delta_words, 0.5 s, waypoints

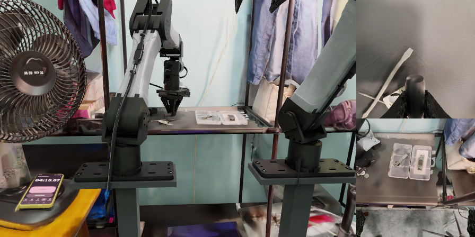R 205 -123 702, -5 72 69, 100 0 7, 94. L -23 214 904, 0 100 0, 86 0 -51, 17. Camera 251, 0 25 97, 100 0 0

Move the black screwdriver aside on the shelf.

R right 0 L right 47 up 28 away 22 cw 2 close 4
